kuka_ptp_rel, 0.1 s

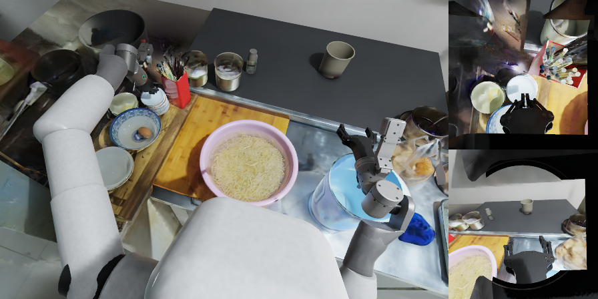R joints 11 9 3 -115 9 52 9, 575 -219 256, 95 16 -26, 17 -99 -1, 72. L joints -98 44 127 -36 -123 54 2, 604 513 126, 38 9 -92, 24 -97 0, 3. Camera 47 30 861, 47 15 -87, 32 -95 1

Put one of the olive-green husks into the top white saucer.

L: PTP_REL {A1 0.74, A2 -0.65, A3 0.11, A4 1.40, A5 0.46, A6 0.01, A7 -1.22}
L: GRIP(2.1)
